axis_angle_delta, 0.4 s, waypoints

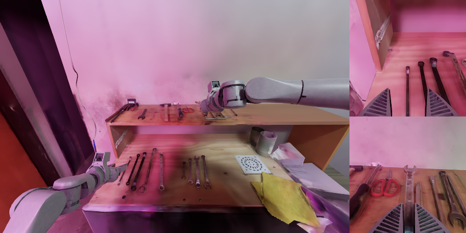R 744 -139 349, 88 7 -47, 7 -100 0, 16. L 569 328 84, 84 0 -54, -1 -100 0, 59. Base. Camera 48 18 611, 91 1 -41, 1 -100 -1

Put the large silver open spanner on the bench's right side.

right position: 0.0 -0.3 0.2; rotation: -0.48 -0.22 -0.85 0.4; gripper: 0.0
left position: 0.0 0.0 0.0; gripper: 6.0
base: 0.0 0.0 0.0
